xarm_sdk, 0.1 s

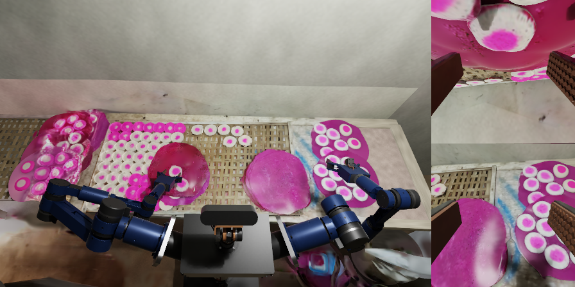R 318 -506 354, 76 3 -65, -2 -100 -7, 75. L 382 277 78, 72 -14 -68, 22 97 4, 75. Camera -188 32 1352, 51 0 -86, 1 -100 0
right.set_servo_cartesian([318.0, -505.6, 354.5, -174.2, -48.9, -5.6])
right.set_gripper_position(847)
left.set_servo_cartesian([381.9, 276.7, 78.0, 176.9, 47.4, 164.8])
left.set_gripper_position(845)

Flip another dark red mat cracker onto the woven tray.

right.set_servo_cartesian([318.0, -505.6, 354.5, -174.1, -48.9, -5.6])
left.set_servo_cartesian([396.1, 273.9, 60.1, 177.3, 47.3, 165.2])
left.set_gripper_position(850)
